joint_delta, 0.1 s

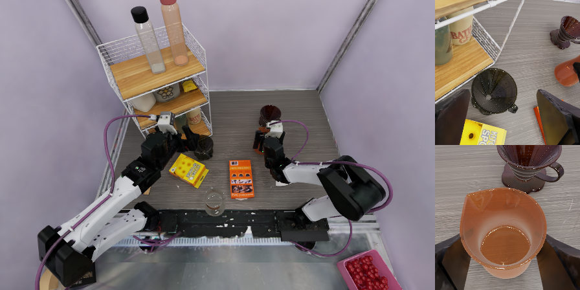R joints 32 85 23 42 34 11, 354 -189 101, 96 -7 -28, -7 -100 1, 68. L joints -33 50 36 -2 -12 -22, 288 145 236, 90 -34 -27, -25 -92 31, 76. Camera -112 15 855, 49 2 -87, -1 -100 -3

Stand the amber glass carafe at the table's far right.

R496456519438496498458 L478435506402476488468
